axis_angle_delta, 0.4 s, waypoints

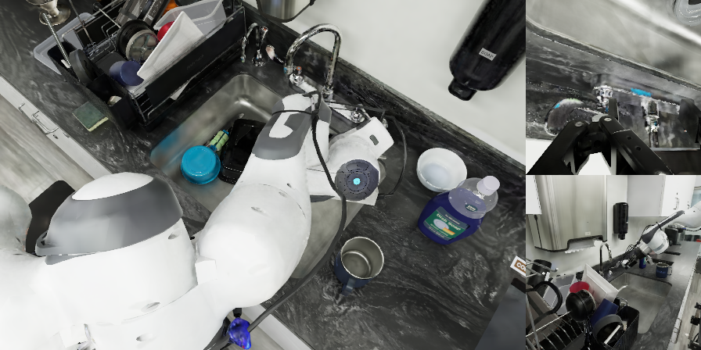R 682 -204 103, 60 35 -72, -51 86 0, 61. Camera 176 -387 899, 34 29 -89, 64 -77 0

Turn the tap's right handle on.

position: 7.0 -6.0 4.4; rotation: 0.18 -0.27 -0.95 3.3; gripper: 6.0
